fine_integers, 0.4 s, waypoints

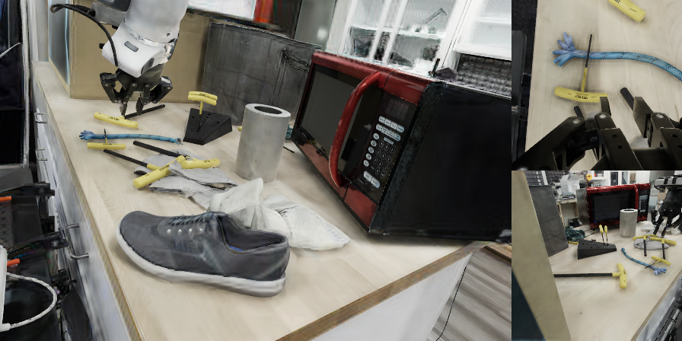R 372 52 108, 4 57 -82, 100 -4 2, 25. Camera 156 -648 303, 60 71 -38, 80 -57 18
37229,5195,10784,-19133,-18525,-6279,2470

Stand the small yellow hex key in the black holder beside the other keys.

33264,7562,7784,-20154,-16783,-6994,2234
